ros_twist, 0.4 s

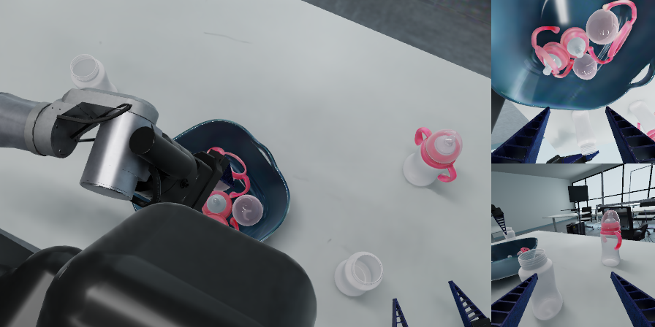R 280 -298 132, 74 67 3, 67 -73 -11, 102. L 264 74 156, 14 -32 -94, 98 -9 18, 75. Camera 90 -62 1037, 28 14 -95, 44 -90 0

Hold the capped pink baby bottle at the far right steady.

right_twist: {linear: {x: 0.058, y: -0.019, z: 0.001}, angular: {x: 0.01, y: -0.01, z: 0.04}}
right_gripper: {position: 0.103}
left_twist: {linear: {x: 0.021, y: -0.006, z: 0.022}, angular: {x: -0.08, y: -0.04, z: -0.02}}
left_gripper: {position: 0.076}
